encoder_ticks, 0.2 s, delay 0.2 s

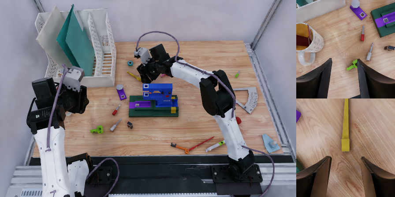R joints 34 135 110 -21 -15 -15, 472 63 58, 41 59 -70, 82 -57 0, 47. L joints 16 44 56 -51 28 24, 229 302 240, 78 -26 -57, -34 -94 -4, 37. Camera -200 51 920, 53 0 -85, -1 -100 -1
2440,3585,3302,1810,1882,1882,47,2235,2548,2683,1470,2367,2320,37

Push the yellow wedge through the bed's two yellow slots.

2445,3656,3375,1785,1881,1880,47,2235,2548,2683,1470,2367,2320,36
